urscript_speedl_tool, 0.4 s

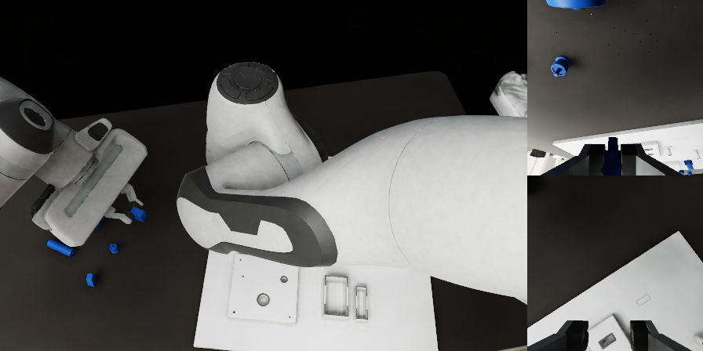R -54 656 387, -12 99 9, 61 0 79, 29. L -225 683 363, 64 71 -29, 41 1 91, 11. Camera 765, 0 85 53, 100 0 0

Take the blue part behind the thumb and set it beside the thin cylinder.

speedl(in_tool([-0.097, 0.160, 0.022, -0.09, -0.13, 0.88]), a=5) # right
rq_move(159) # right
speedl(in_tool([0.123, -0.175, -0.104, 0.00, 0.00, 0.00]), a=5) # left
rq_move(255) # left
